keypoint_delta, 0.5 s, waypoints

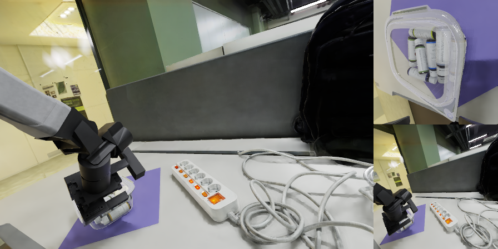R -326 241 386, -46 76 46, 51 65 -56, 74. Camera 329, -5 23 97, 97 22 0

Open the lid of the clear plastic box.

R501499501500499501501499502
